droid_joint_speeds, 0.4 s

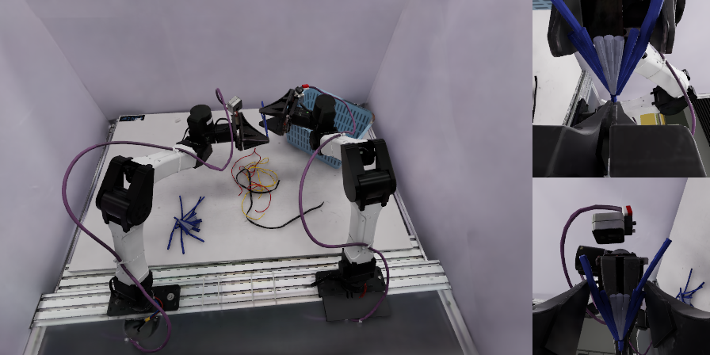R joints 7 112 72 49 -59 90, 452 -84 273, 40 91 7, 14 1 -99, 58. L joints -28 117 82 34 57 -80, 374 -81 256, 7 -100 -1, -17 -2 98, 3. Camera -186 -46 864, 57 -4 -82, -8 -100 -1

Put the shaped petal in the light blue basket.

[0.00, 0.00, -0.01, 0.01, 0.01, 0.01, 0.48, 0.00, 0.00, 0.00, 0.02, 0.00, 0.01, 1.00]
